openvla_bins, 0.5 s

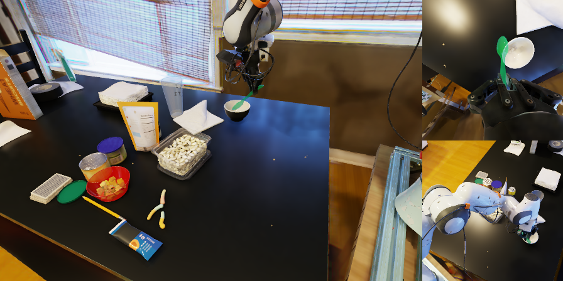R 167 -199 875, 23 75 62, -41 -51 76, 17. Camera 515, -5 -81 -59

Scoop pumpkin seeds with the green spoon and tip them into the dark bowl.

139 204 131 100 93 179 1
